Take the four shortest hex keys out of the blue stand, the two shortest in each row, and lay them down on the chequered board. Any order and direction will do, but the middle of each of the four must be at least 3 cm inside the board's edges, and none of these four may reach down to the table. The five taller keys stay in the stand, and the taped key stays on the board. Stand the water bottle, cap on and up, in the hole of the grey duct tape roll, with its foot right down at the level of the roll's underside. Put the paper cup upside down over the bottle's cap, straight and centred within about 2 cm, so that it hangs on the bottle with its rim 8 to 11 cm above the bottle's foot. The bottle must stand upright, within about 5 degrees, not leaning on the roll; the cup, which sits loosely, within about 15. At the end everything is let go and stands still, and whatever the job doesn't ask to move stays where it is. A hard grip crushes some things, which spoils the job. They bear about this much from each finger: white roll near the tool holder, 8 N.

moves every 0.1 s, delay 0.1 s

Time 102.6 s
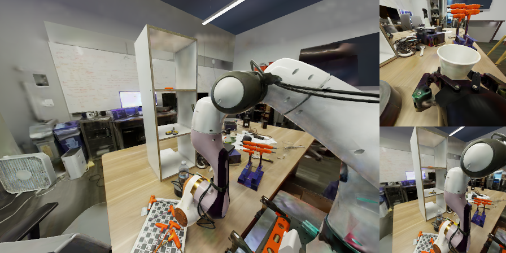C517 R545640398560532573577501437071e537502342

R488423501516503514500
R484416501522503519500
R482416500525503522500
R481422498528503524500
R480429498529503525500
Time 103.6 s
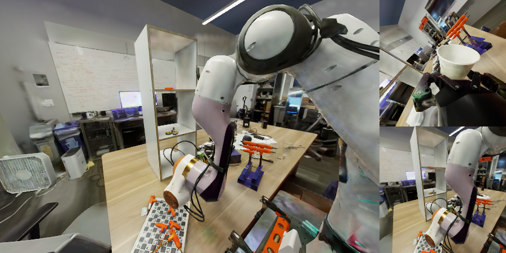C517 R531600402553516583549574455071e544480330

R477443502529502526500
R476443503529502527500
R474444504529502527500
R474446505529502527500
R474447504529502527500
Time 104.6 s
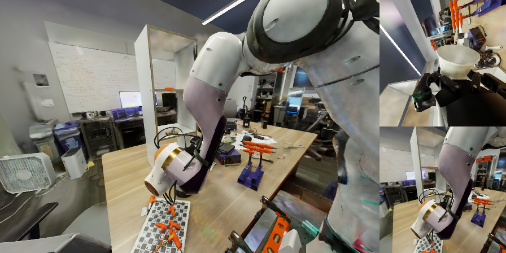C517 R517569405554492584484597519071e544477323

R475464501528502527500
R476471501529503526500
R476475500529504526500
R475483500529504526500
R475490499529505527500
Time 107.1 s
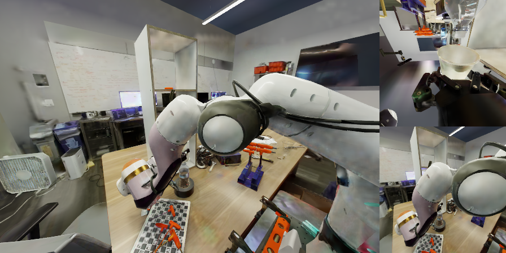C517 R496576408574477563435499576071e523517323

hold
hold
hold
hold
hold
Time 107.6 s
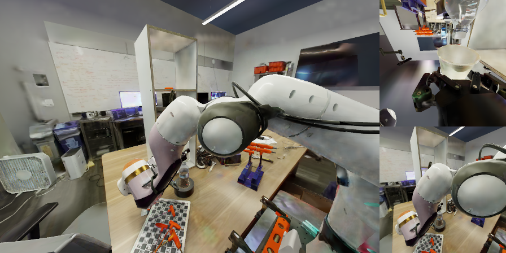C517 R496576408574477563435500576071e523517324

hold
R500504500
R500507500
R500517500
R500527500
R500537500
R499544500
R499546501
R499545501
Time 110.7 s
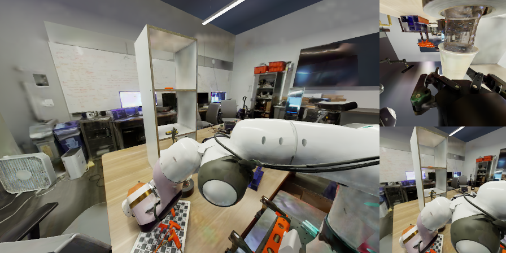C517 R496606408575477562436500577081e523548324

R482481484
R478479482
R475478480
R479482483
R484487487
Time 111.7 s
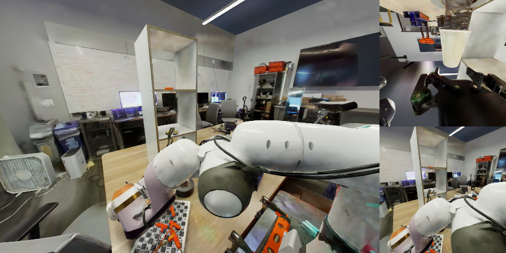C517 R486598400574477563435500576081e522548319

hold
hold
hold
hold
hold
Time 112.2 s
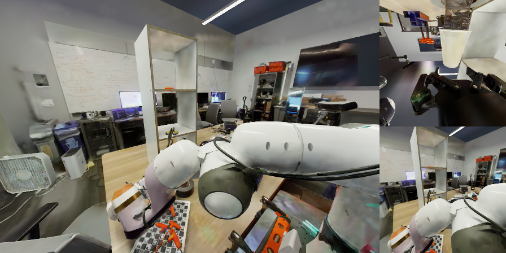C517 R486598400574477563435500576081e522549319

hold
hold
hold
hold
hold
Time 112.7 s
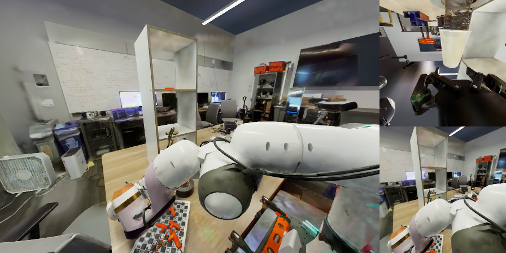C517 R486598400574477563436500576081e522549319

hold
hold
hold
hold
hold
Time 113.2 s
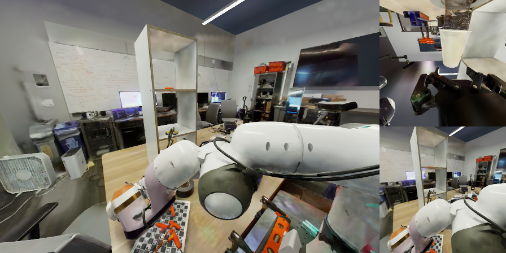C517 R486598400574477563435500576081e522549319

hold
hold
hold
hold
hold
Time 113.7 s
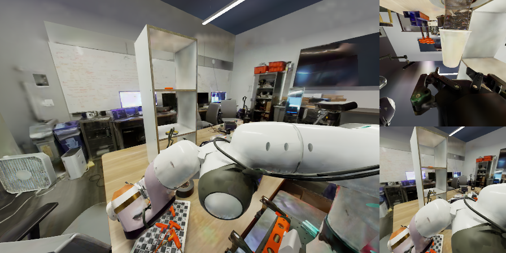C517 R486598400574477563435500576081e522549319

done
